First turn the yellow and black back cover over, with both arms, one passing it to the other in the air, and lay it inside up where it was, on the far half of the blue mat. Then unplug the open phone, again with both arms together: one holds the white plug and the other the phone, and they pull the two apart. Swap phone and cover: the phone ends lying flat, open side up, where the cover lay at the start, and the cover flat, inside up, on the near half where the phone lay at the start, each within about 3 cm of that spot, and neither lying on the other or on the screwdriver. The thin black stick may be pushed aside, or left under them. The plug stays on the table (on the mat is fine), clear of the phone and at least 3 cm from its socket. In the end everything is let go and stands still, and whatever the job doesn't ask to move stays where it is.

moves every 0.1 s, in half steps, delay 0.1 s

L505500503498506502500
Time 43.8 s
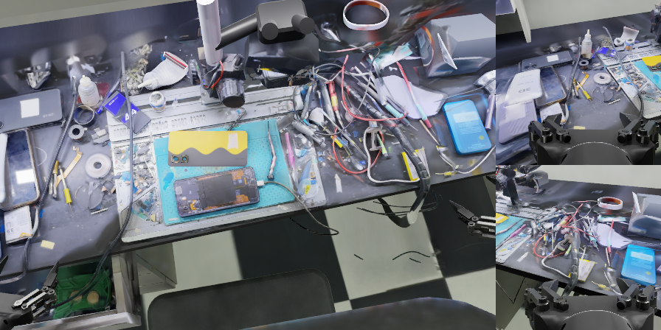C571 R594719312455558568584501555090e583697184 L401714279508556582599502489089e426674136

L509498506495510503500
L516496512490520506500
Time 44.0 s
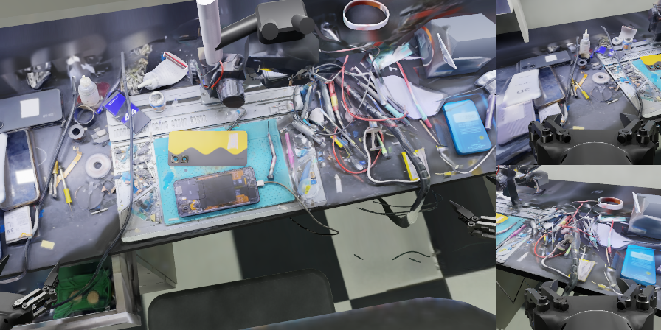C571 R594719312455558568584501555090e583697184 L402714280510558581599503485089e423673137

L519494516486528507500e384462524
L523492524481536510500e349444545
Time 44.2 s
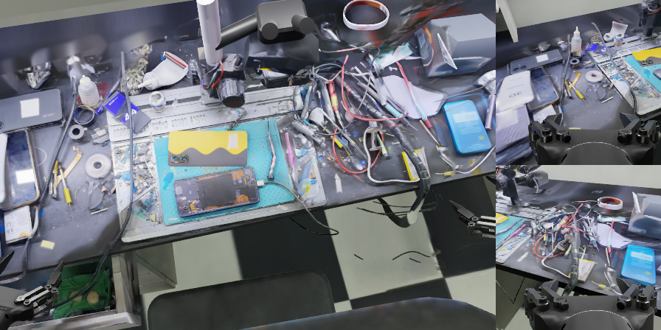C571 R594719312455558568584501555090e583697184 L405713282518562577597504475089e411670140

L526496522479540512500
L533492526479544512500
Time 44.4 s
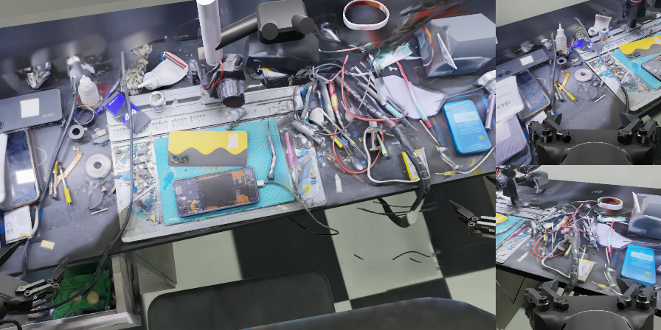C571 R594719312455558568584501555090e583697184 L409712284526569568591506460089e396664147

L531492527477544513500e340386612
L531492527477546513500e354372632
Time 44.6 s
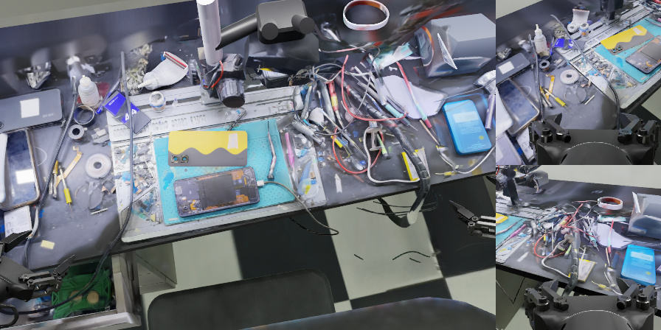C571 R594719312455558568584501555090e583697184 L412711287532573560586505449089e384657155

L527496526476546515500
L532498530477546513500
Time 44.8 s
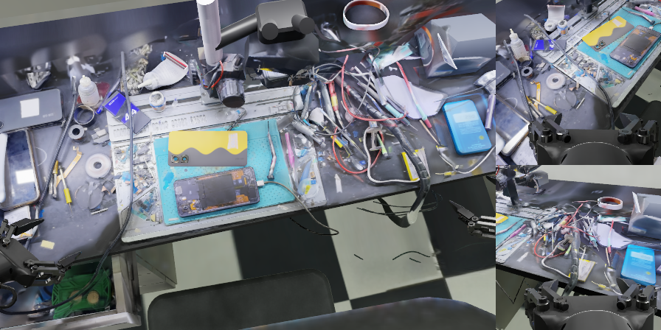C571 R594719312455558568584501555090e583697184 L417711290538581544572504431089e367642173

L535498534479544514500
L546504543480544516500
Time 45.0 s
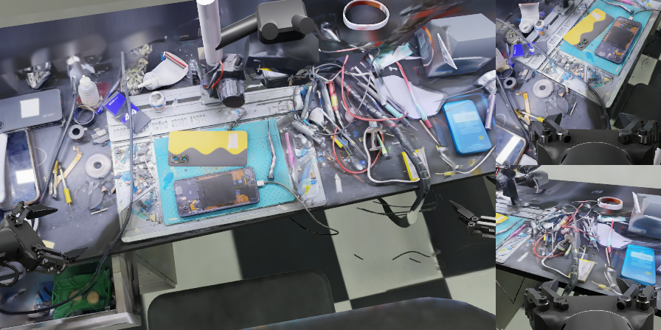C571 R594719312455558568584501555090e583697184 L421710294540586531559501420089e361631191

L554508551482546518500
L569518560483546521500
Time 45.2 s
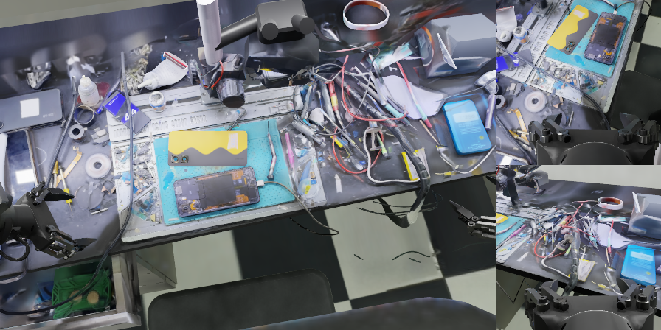C571 R594719312455558568584501555090e583697184 L428711299539590518544499410089e359621212

L578526572487544524500
L589534581495538523500e589422710
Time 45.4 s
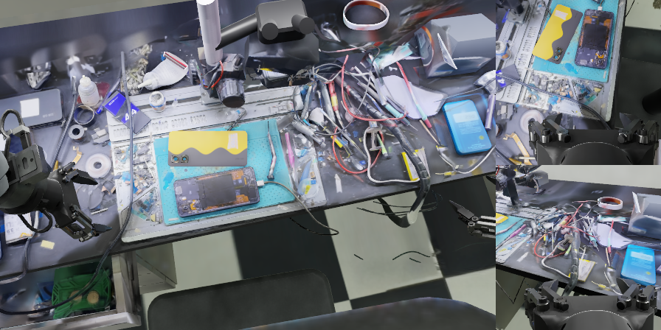C571 R594719312455558568584501555090e583697184 L436714306533594508529498404089e364611234

L592538584500532520500e611438686
L584544584504526521500
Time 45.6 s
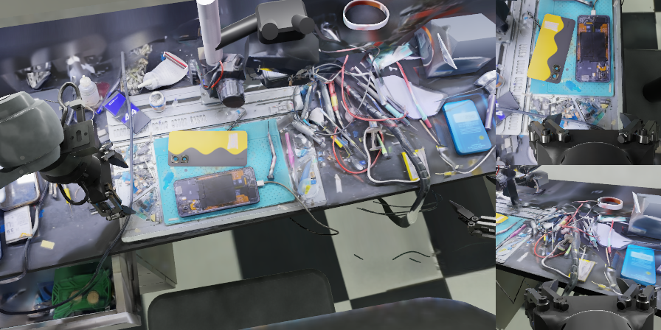C571 R594719312455558568584501555090e583697184 L447717314526596503517499401089e375606254

L586546584508520520500
L582542575509516516500
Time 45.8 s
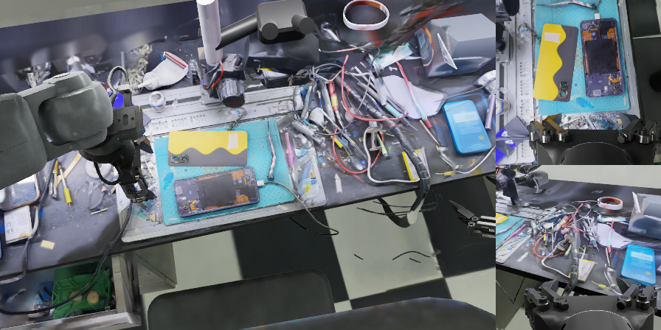C571 R594719312455558568584501555090e583697184 L456722323519598504509502400089e386605268

L577538570510512512500e612492586
L558532562510508510500e600484565
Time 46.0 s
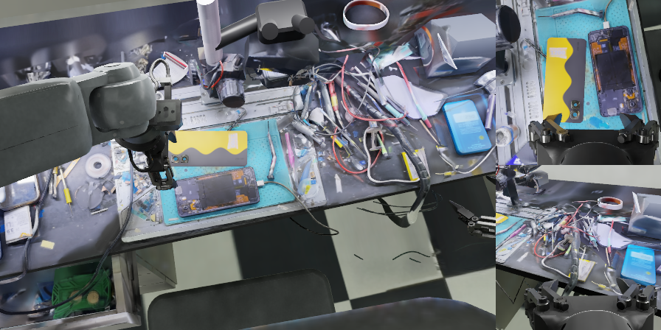C571 R594719312455558568584501555090e583697184 L465726329515599506504505400089e397604277

L542526550510508510500
L527520537507504508500
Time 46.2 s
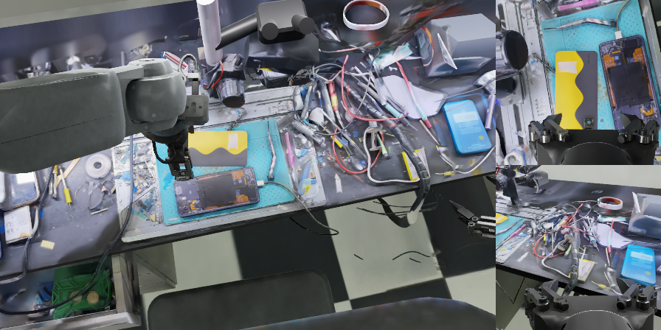C571 R594719312455558568584501555090e583697184 L469729335512599509501509400089e405604282

L522516523505502505500e547494521
L511506517e530488511
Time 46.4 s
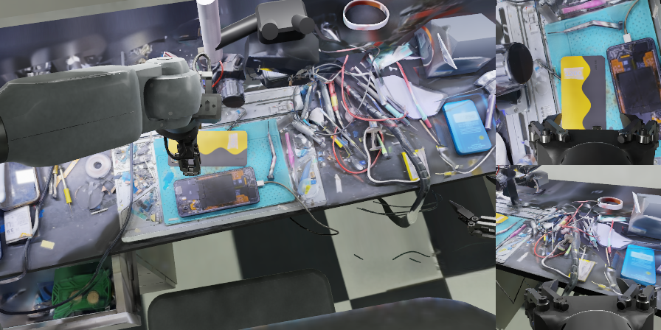C571 R594719312455558568584501555090e583697184 L472730336510599510500510400089e409604284

L501500506
L497498505
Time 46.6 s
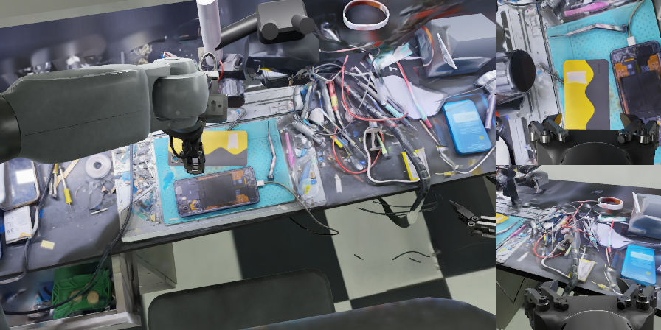C571 R594719312455558568584501555090e583697184 L472731337510599511499511401089e412603285

hold
hold
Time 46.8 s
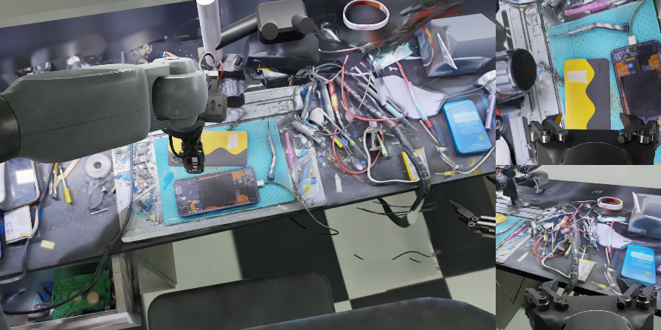C571 R594719312455558568584501555090e583697184 L472731337510599511499511401089e412603285

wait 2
L502504502498500500500
L501508504494500499500
L500512502492498500500
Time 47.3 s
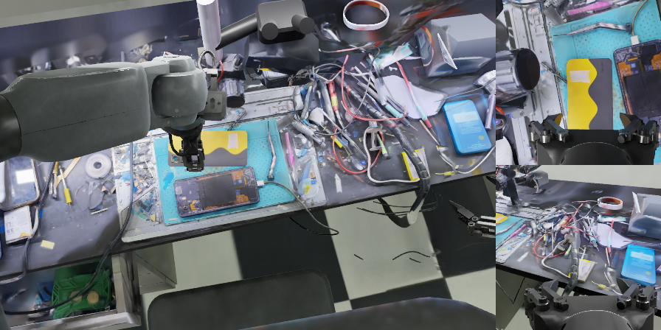C571 R594719312455558568584501555090e583697184 L472731338510599510499511401089e412603286

L498510502e521494507
L500510500496500499500e521492507
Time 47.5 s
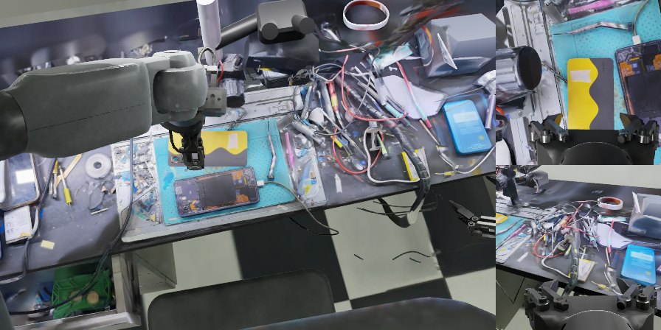C571 R594719312455558568584501555090e583697184 L473732338510599507500507400089e414603286

L497508505496500501500
L497508505494498501500
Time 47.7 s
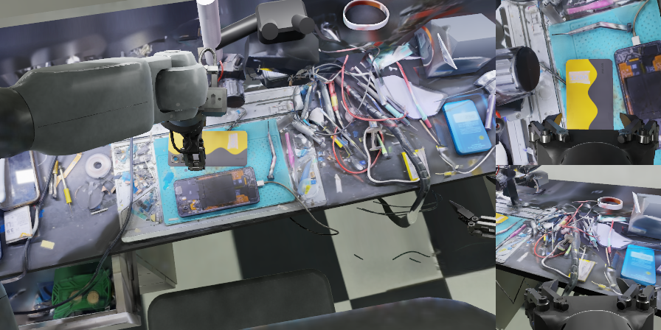C571 R594719312455558568584501555090e583697184 L472733339510599507500507400089e416603287

L502508500
L498510498
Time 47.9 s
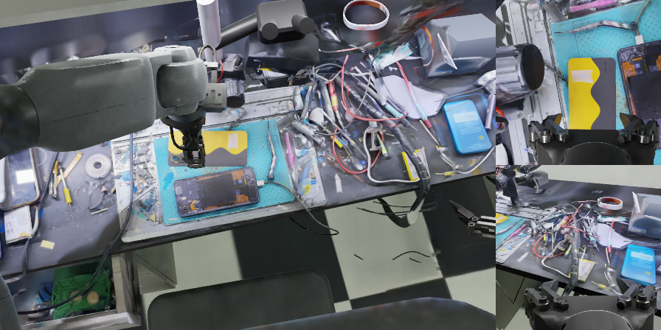C571 R594719312455558568584501555090e583697184 L472734340510599506501506400089e417604287

L501512494
L501512494
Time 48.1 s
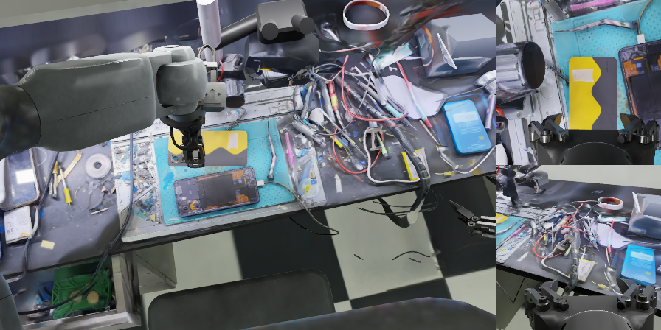C571 R594719312455558568584501555090e583697184 L472734340510599505501505400089e417604288

L500510498
L500510500
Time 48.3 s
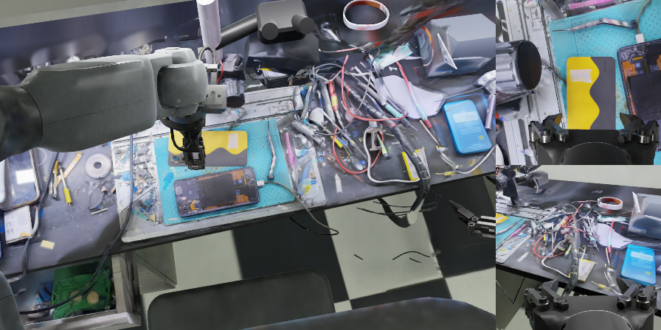C571 R594719312455558568584501555090e583697184 L472735339510599505501505400089e417605288

L500508500
L500508498
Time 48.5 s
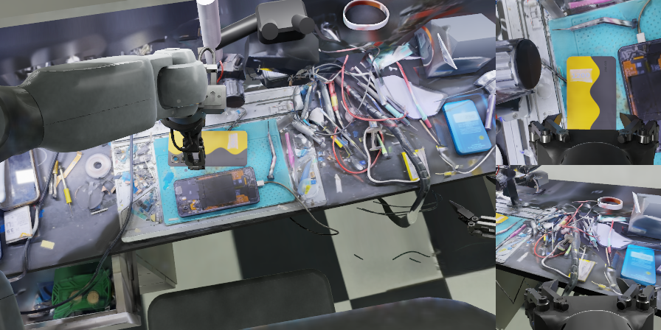C571 R594719312455558568584501555090e583697184 L472736339510599505501504400089e417606288

L500508500
L500508500
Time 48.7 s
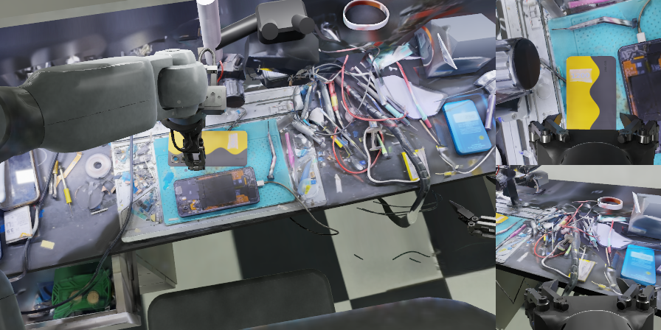C571 R594719312455558568584501555090e583697184 L472737339510599505501504400089e417606288

L500508500
L500500500
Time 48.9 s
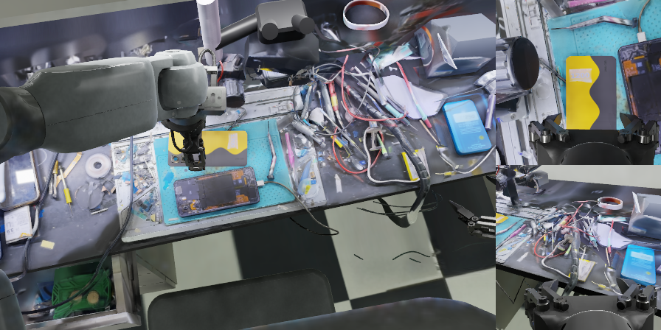C571 R594719312455558568584501555090e583697184 L472737339510599505501504400090e417606288

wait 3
R496496501498494500500 L500502500500500500493
R489490502497488497500 L500502500500500500493
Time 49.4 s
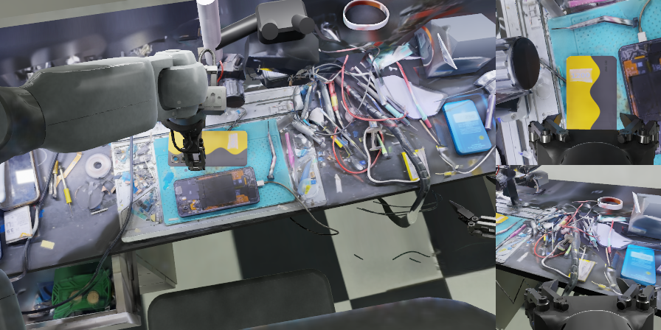C571 R594719312455558567583501555090e584697185 L472737339510599505501505400089e417606288

R481482504493478496500e584452502 L500502500500500500486
R474478505491470496500e611432508 L500504498500500500486
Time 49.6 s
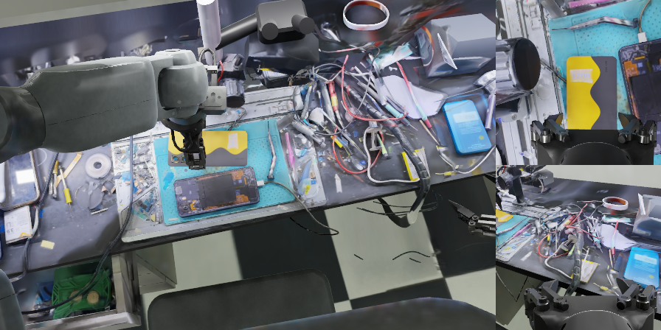C571 R593717313451559564580501560090e589695185 L472737339510599505501505400085e417606288

R471478502486460489500 L498490498500500500486
R462470504484452488500 L497476497502500500486
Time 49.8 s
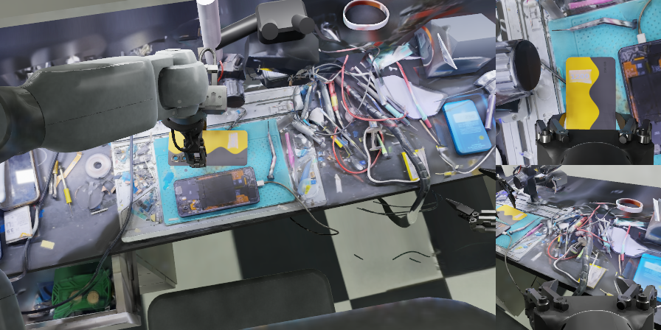C571 R589714313444563553570503571090e603687189 L472736339510599505501505400076e417605288

R459462509484448488500e631400582 L499458487505500495487
R461460512484448488500e627384593 L507450479507498487493
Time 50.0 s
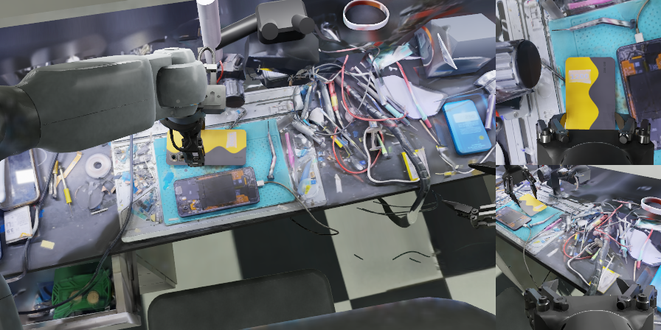C571 R584709313437567539556505583090e615678197 L472732339511599507501507400075e414603286

R459464507485446486500 L509454467503498476493
R455462509486446489500 L514456462501500469493e432478456
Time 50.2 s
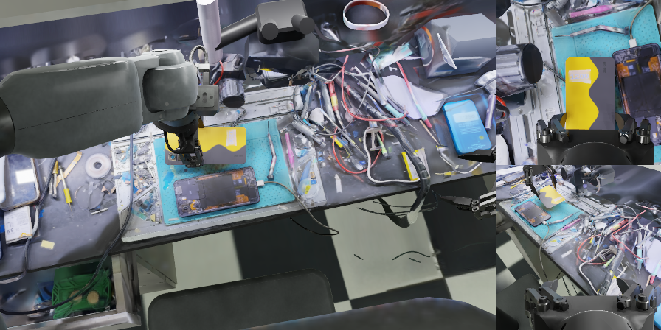C571 R581707314434570527544507589090e623669204 L472728337517598509502508400075e410600283

R443460510485446495500e574352629 L514450456498498461490e416484443
R433462508484446497500e551348640 L515442452500498453490
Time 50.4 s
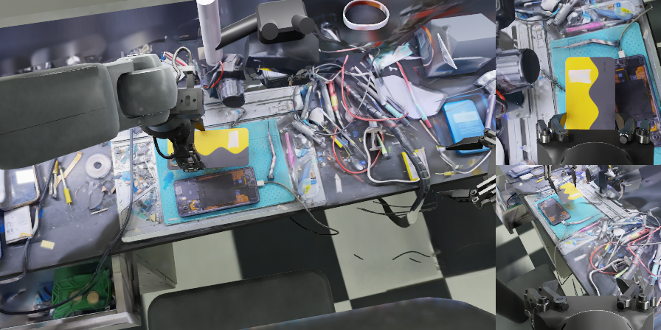C571 R575702315431572511526511596090e632657216 L474723333529595509503508400075e402599278

R416466508487448503500 L510442455501496451490
R398464508487448512500 L514442456501498449490
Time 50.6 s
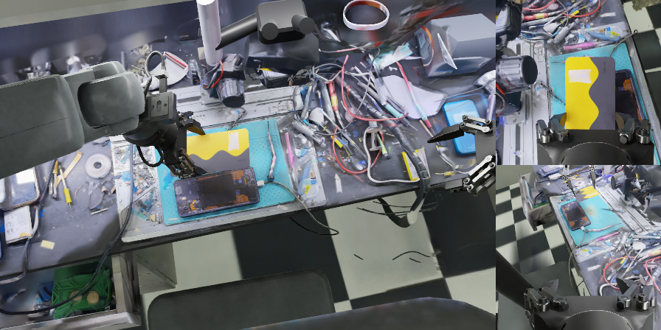C571 R564696316429569491503516599090e636640233 L475716327549586510506508400075e389600269

R384468507491458521500 L512446466501498449490
R375474509494468527500 L508452471501498451490
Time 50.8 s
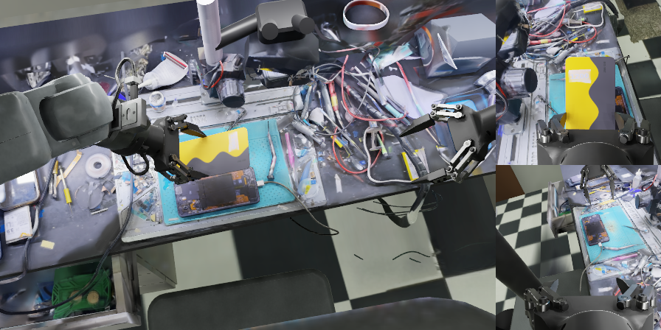C571 R552691317425562478486517597090e635629247 L476709324565575511508508401075e380604261

R372484503494478536500 L507456479501498449490
R371490500495486540500 L505458485501498449490
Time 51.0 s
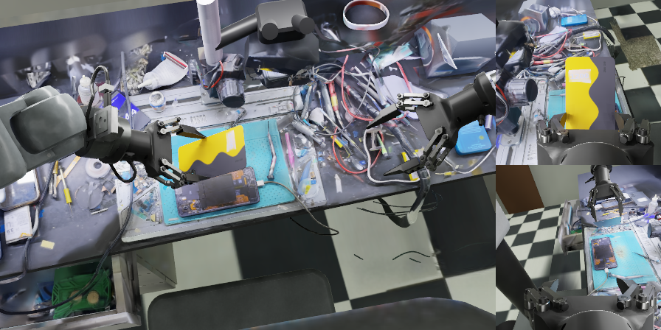C571 R541688318420554472478516596090e633624255 L477705323575565512509507401075e375608256

R372498496494494546500 L498460491502496451490
R372502494494498548500 L500458492503496449490
